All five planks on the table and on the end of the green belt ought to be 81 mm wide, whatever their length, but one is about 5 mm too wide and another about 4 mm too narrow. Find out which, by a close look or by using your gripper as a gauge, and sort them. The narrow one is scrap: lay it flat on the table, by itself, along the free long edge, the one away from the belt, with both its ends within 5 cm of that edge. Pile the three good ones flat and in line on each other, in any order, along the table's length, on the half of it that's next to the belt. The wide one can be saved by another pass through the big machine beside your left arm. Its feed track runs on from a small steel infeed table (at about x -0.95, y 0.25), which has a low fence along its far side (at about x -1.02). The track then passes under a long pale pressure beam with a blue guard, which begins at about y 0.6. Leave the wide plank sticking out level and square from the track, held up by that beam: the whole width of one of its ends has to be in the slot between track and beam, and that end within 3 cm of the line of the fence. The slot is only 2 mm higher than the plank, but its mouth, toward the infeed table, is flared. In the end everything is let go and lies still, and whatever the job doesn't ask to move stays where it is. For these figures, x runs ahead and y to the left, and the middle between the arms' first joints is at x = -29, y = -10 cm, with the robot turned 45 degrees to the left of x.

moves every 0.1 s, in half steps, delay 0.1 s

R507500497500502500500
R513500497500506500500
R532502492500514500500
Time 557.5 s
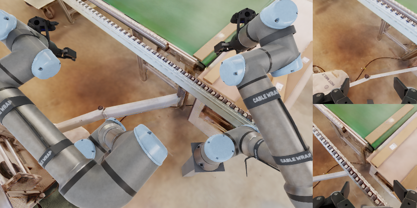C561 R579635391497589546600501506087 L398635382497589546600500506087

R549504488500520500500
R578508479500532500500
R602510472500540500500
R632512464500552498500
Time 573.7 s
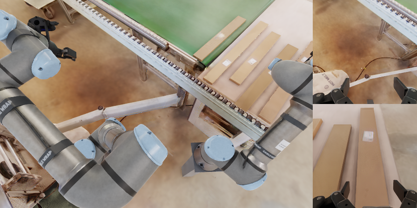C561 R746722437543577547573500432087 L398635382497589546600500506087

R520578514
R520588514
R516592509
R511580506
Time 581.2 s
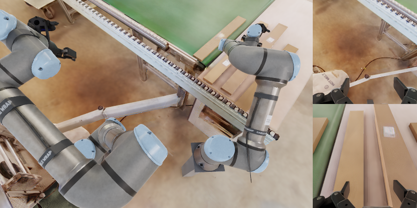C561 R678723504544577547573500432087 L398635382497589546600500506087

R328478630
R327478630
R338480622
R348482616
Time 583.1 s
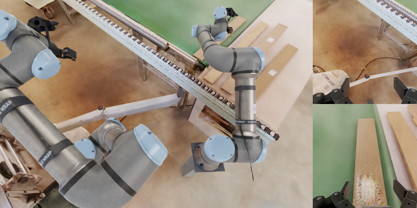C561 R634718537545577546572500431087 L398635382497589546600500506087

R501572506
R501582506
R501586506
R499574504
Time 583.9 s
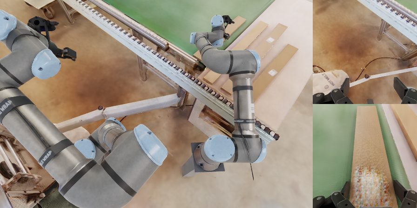C561 R634733538545577546572500431087 L398635382497589546600500506087

R500504500500500500460
R500496500500500500460
R500488500
R500470500500498500460
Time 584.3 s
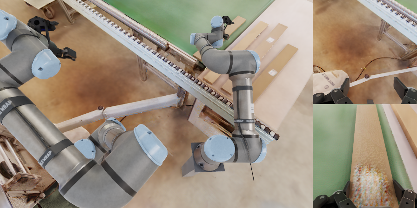C561 R635734538545577546572500431082 L398635382497589546600500506087

R500452500500498500460
R500440500500498500460
R500432502
R500442500
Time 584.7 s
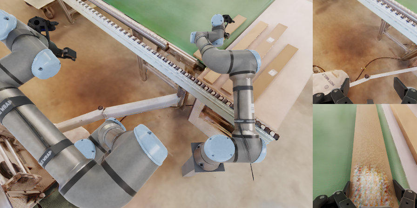C561 R634730538544577546572499431082 L398635382497589546600500506087

R502450502
R502462502
R502472502
R502480502
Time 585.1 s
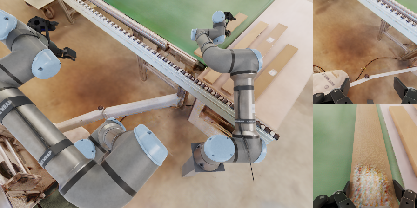C561 R634725538544577546572499431082 L398635382497589546600500506087

R502484502
R502486502
R502488502
R502492500
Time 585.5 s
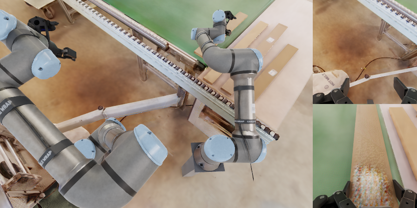C561 R634724538544577546572499431082 L398635382497589546600500506087

R500496500
hold
hold
hold
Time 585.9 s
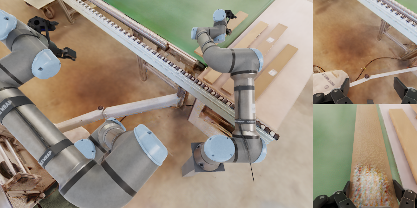C561 R634722538544577546573500431082 L398635382497589546600500506087

R500504500
R500504500
R500504500
R500504500
R500504500
R500504500
R507504493
R515504489
R537502471
R556500456
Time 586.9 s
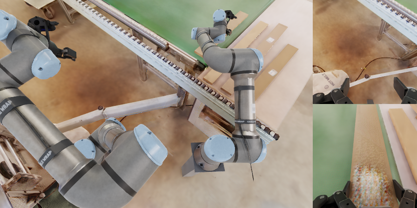C561 R635723538544577546573500431082 L398635382497589546600500506087

R585494432
R610492412
R634492393
R653490378
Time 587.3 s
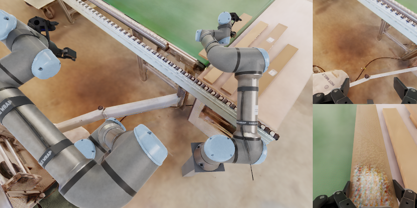C561 R644724531544577546572499431082 L398635382497589546600500506087

R666490368
R673490362
R673492362
R673492362
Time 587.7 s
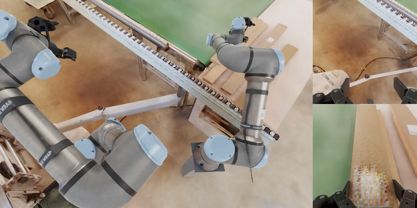C561 R663723516544577546572499431082 L398635382497589546600500506087

R661492370
R652492378
R630496394
R613498409
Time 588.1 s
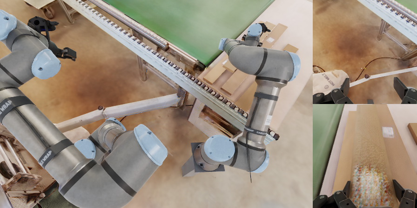C561 R683723500544577546572499431082 L398635382497589546600500506087

R586508430
R564514446
R542526466
R525534479
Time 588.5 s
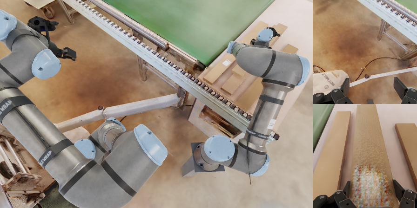C561 R694724491544577546572500431082 L398635382497589546600500506087

R513536488
R506538493
R503526496
R501518496
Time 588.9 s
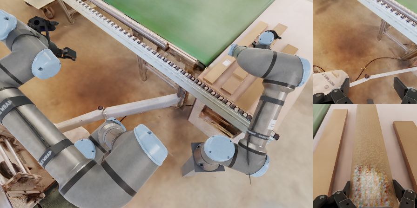C561 R697727489544577546572500431082 L398635382497589546600500506087

R500510498502498500514
R500506498502498500505
R500504498500498500505
R500504498500500500505
